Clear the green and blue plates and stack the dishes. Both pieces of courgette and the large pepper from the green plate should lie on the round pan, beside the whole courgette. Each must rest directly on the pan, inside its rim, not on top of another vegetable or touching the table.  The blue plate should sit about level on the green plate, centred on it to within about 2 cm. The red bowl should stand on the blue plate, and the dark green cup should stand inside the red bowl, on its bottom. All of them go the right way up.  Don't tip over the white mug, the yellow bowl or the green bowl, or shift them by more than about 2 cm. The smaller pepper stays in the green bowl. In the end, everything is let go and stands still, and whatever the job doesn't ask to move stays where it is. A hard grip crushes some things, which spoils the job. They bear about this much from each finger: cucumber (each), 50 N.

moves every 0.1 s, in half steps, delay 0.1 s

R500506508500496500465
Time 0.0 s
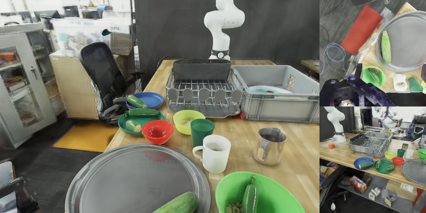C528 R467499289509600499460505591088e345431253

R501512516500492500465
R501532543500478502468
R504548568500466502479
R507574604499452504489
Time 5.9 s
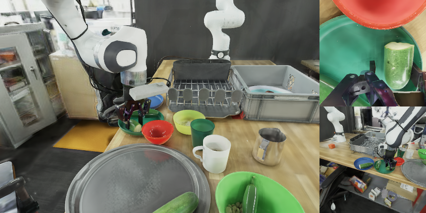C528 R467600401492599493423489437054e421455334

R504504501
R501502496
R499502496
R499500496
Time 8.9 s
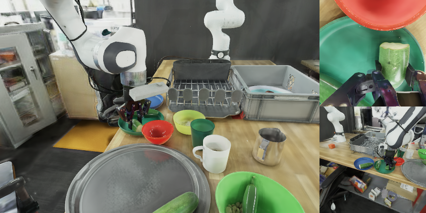C528 R468601401494600494423491437037e421455334

R500488500500500500473
R500478502500500500473
R500444498500500500473
R499414494
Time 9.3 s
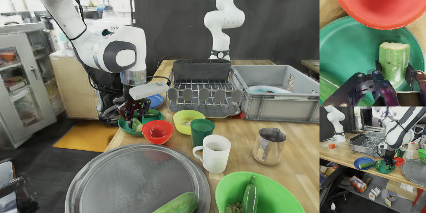C528 R468599402494600495423492437037e421454333

R503378476500504502490
R509352457500508502490
R519360428498512500490
R528378406498512500490
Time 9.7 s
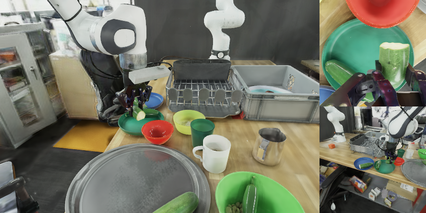C528 R471584401495600497422494438037e418446327

R540420378498514500490
R548454359498514500490
R558498343500514498490
R565528338501512496490
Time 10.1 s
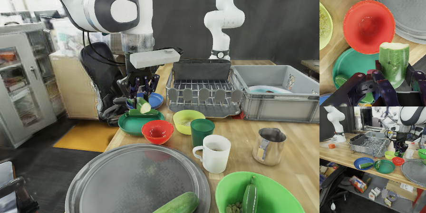C528 R478571384496600497417495445037e416435315

R567560347503512495490
R565580356505512495490
R558592381505512495490
R555600403505510497490
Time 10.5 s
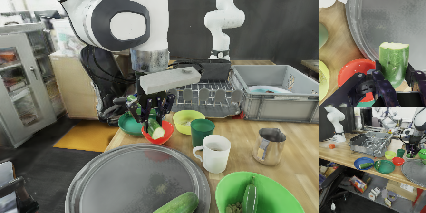C528 R489578359498600497412497452037e420434309

R545602432505508497490
R540602455505506497490
R529590480505504497490
R521578498
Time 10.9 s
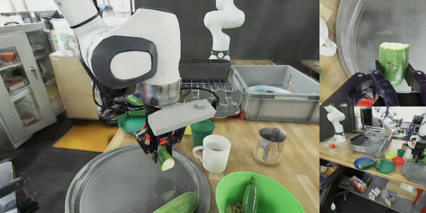C528 R494592345500600498410499457037e428439309

R518558510
R519542516
R521528517
R523518515
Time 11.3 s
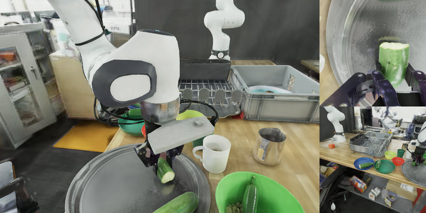C528 R493599344500600498409499457037e432443311

R522514513
R522514513
R520514512
R520514512
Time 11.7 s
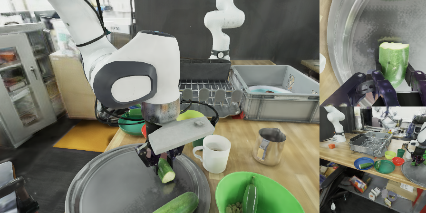C528 R494599344500600499409500457037e432444311

R516514510
R511512506
R505508503
R504504501
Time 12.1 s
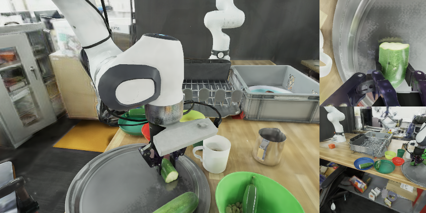C528 R496601346500600500410500457037e433445312

hold
hold
hold
hold
R498502500500500502514
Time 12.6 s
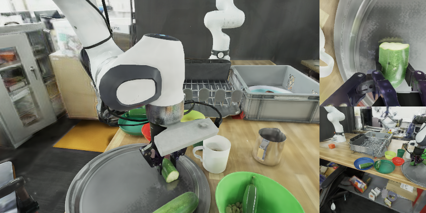C528 R496601346500600500410500457037e434445312

R498502500500500502509
R498502500500500500524
R498502500500500500517
R498488500500500500512
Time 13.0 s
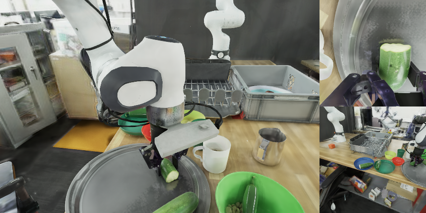C528 R496602346500600500410500457053e434446312

R498474500
R497444504
R495414505
R483388523500486502500
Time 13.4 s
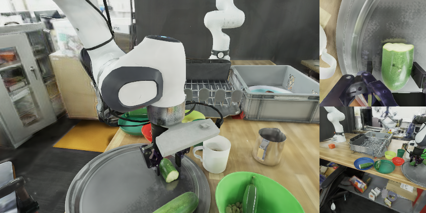C528 R498601347501600501410501457061e434445312

R471374539500472502500
R454380574500454502492
R442394600500444500492
R433422625498438500494
